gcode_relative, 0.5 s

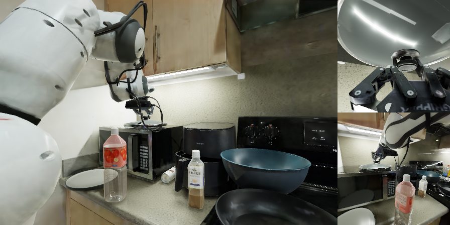R 768 353 291, 61 25 -75, -37 93 1, 41. Camera -39 -291 316, 86 51 0, 51 -86 -1

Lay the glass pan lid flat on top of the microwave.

G91 G1 X1.5 Y0.2 Z-5.5 A0.0 B0.0 C0.0 S0.8
